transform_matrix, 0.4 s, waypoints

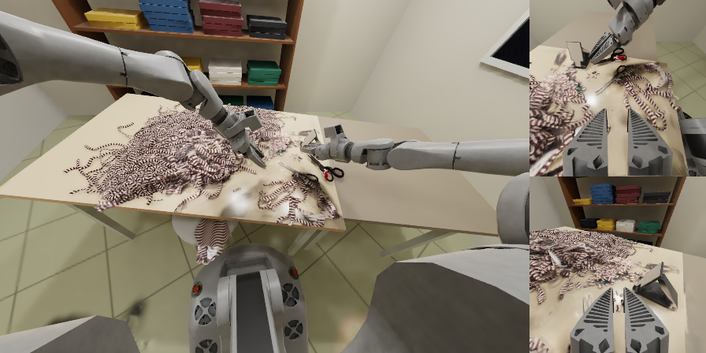R 598 -312 92, 76 29 -59, 36 -93 -1, 23. L 505 -89 118, 0 -59 -81, -100 1 0, 47. Base. Head -10 52. Camera 47 13 591, 61 -16 -78, -15 -98 9
right matrix: 0.549 0.356 0.756 0.598 0.203 -0.934 0.293 -0.312 0.811 -0.007 -0.585 0.092; gripper: 0.023
left matrix: -0.009 -1.000 -0.003 0.505 -0.811 0.009 -0.585 -0.089 0.585 -0.003 -0.811 0.118; gripper: 0.047
base: 0.000 0.000 0.000
head: -0.180 0.899

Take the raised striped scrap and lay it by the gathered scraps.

right matrix: 0.551 0.357 0.755 0.599 0.204 -0.934 0.293 -0.310 0.809 -0.007 -0.587 0.096; gripper: 0.055
left matrix: -0.011 -1.000 -0.002 0.506 -0.811 0.010 -0.585 -0.089 0.585 -0.005 -0.811 0.118; gripper: 0.048
head: -0.180 0.894
